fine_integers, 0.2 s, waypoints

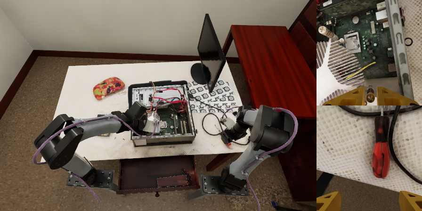R 249 -397 89, -3 0 -100, 44 -90 -2, 53. L 249 56 182, 24 -45 -86, -96 3 -28, 7. Camera -110 -12 1003, 52 3 -85, 5 -100 0
24860,-39682,8945,-30485,-7146,460,5341,24867,5594,18194,19468,-21588,7758,720

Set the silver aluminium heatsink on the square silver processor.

26648,-40560,8550,-30449,-7251,-77,5410,26847,3866,20263,19644,-21411,9602,0
